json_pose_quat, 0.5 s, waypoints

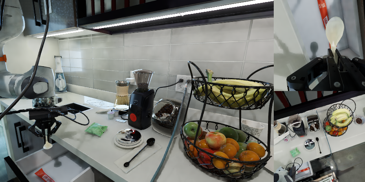R 287 175 20, -7 0 -100, -94 34 6, 9. Camera 13 -479 402, 84 49 -22, 51 -86 3
{"arm": {"position": [0.287, 0.175, 0.020], "rotation": [0.027, 0.575, -0.818, -0.019], "gripper": 0.009}}

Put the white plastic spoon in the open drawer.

{"arm": {"position": [0.267, 0.177, -0.085], "rotation": [0.002, 0.570, -0.822, 0.000], "gripper": 0.000}}
